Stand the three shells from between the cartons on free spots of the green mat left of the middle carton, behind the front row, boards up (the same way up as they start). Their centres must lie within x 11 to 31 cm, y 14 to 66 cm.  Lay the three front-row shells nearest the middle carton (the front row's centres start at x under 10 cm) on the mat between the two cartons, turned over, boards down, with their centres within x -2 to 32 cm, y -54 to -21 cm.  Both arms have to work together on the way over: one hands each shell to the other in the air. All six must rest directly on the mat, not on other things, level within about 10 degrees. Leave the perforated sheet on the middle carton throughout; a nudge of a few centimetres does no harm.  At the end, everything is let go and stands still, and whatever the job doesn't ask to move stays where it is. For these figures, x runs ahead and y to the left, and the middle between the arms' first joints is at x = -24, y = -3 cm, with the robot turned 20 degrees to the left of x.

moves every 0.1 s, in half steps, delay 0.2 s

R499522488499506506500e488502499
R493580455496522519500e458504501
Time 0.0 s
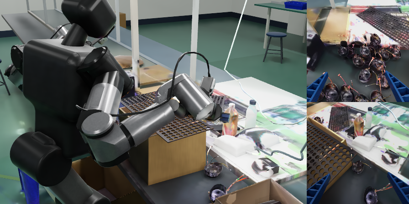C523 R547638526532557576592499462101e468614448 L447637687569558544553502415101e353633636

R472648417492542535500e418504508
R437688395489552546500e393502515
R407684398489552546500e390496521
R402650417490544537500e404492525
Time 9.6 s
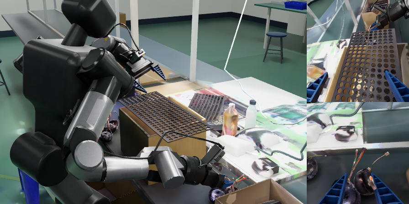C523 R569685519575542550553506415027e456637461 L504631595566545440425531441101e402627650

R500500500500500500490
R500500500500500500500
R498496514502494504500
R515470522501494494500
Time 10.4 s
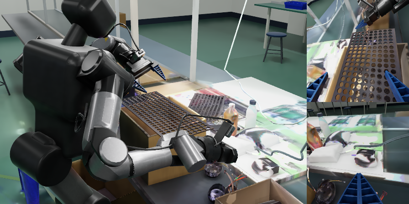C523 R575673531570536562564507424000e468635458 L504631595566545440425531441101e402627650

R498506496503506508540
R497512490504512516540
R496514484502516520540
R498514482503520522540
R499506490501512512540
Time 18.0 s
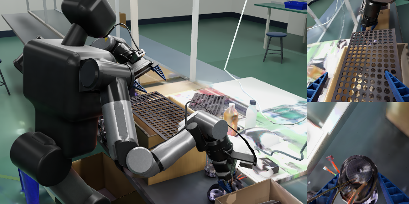C523 R571697514541590512463528411066e488649477 L504631595566545440425531441101e402627650

hold
R502496500500498498490e500498498
R506488499500492496490e501494492
R514476500497484492490e506486485
R522462499495478489490e511478477
R527450503494470485490e513472472
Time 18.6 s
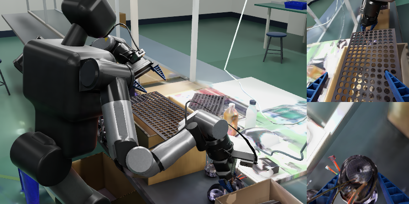C523 R572695514542590513467528410066e488648476 L504631595566545440425531441101e402627650

R529440507494464481490e514464466
R529430511491460479490e516458462
R526422517487454477490e520450461
R521414528487446473490e522442461
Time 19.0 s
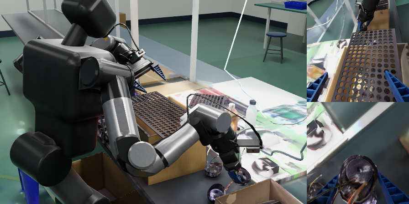C523 R577685515548585520493527404066e491642470 L504631595566545440425531441101e402627650

R515410541487442471490e522436461
R506410550485440472490e526430465
R495410561483436472490e529426470
R482414573483434472490e529422476
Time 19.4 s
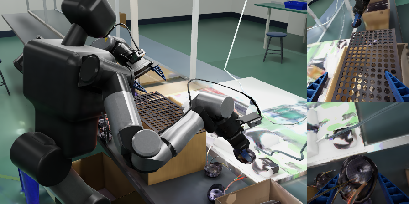C523 R580665524553577536541514410066e496628462 L504631595566545440425531441101e402627650

R469418582483432472490e530420482
R454426590483428472490e531416488
R441436594485428474490e530416494
R429448595487430475490e530418502
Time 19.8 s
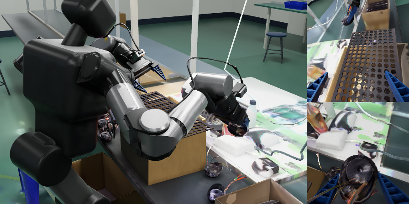C523 R575649539547572551577494437066e502614458 L504631595566545440425531441101e402627650

R417458596489430477490e531422510
R408468593490432481490e532426518
R401478586492436485490e533430524
R397484579494438487490e532436528
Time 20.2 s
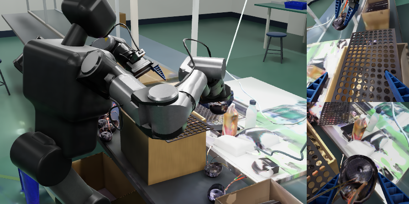C523 R559639559529570565596475484066e508598459 L504631595566545440425531441101e402627650

R396492571495442489490e530442533
R399494562497448492490e528448535
R401498552499452494490e524456533
R408502543502458496490e520464532
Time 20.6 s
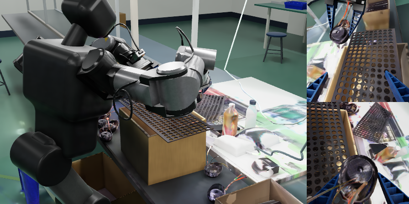C523 R536635577502571570589466532066e515584465 L504631595566545440425531441101e402627650

R419504534502466498490e518470530
R431504526500472500490e515474528
R444502521500476500490e513482525
R459502515502482500490e510488517
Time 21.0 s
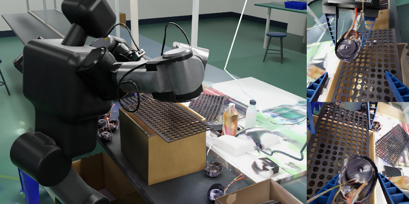C523 R519635584485570569577464553066e519578471 L504631595566545440425531441101e402627650

R477500507502490500490e505494507
R492502501e500498502
hold
hold
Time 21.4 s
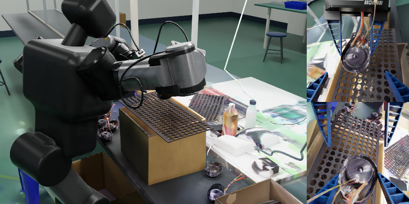C523 R513635586479570568572464559066e521576474 L504631595566545440425531441101e402627650

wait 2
L513506488500500500484
L522510481500500500484
L521510477500500500490
L518508484
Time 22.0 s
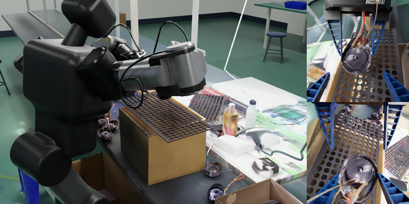C523 R513635586479570568572464559066e521576474 L506633594566545440425531441086e403628649

L514506486
L511504489
L509504491
L509504493
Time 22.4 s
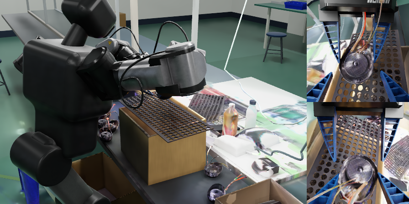C523 R513635586479570568572464559066e521576474 L509634591566545440426531441085e406629648

L509504493
L509504491
L509502493
L505500495500500500460
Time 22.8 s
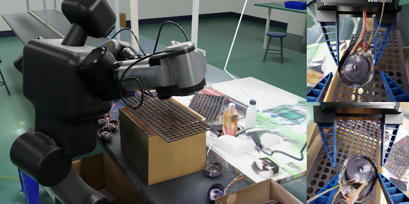C523 R513635586479570568572464559066e521576474 L510635590566545440426531441085e408629647

L502498498500500498460
L500498500500500498460
L500498500500500500460
L500500500500500500460
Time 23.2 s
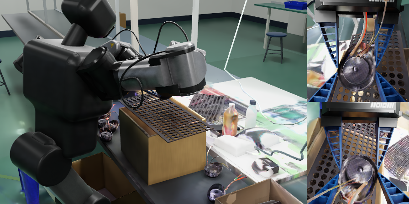C523 R513635586479570568572463559066e521576474 L511635589567544440426531440064e408629647

L500498500500500500460
hold
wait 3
R500500500500500500524
R500500500500500500524
